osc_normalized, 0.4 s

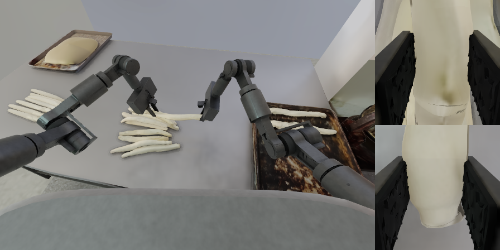R 599 -64 150, 8 25 -96, 99 -12 5, 27. L 637 194 139, 1 -26 -97, -94 31 -10, 26. Base. Camera 63 -2 808, 59 2 -81, 1 -100 -1

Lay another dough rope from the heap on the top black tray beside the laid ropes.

[0.000, 0.000, 0.000, 0.000, 0.000, 0.000, 0.48, 0.000, 0.000, 0.000, 0.000, 0.000, 0.000, 0.50, -0.021, -0.119, -0.043]
